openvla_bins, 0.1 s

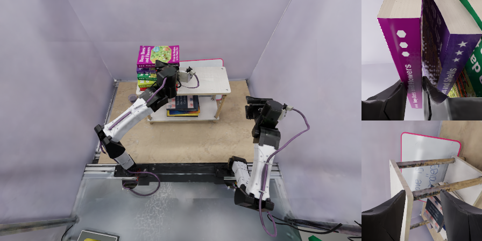R 339 -90 734, 24 -60 77, 17 80 57, 48. L -100 -263 689, -11 -83 54, 2 55 84, 21. Camera 952, -1 -49 -87

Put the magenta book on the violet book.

128 128 128 128 128 128 139 128 128 128 128 128 128 0
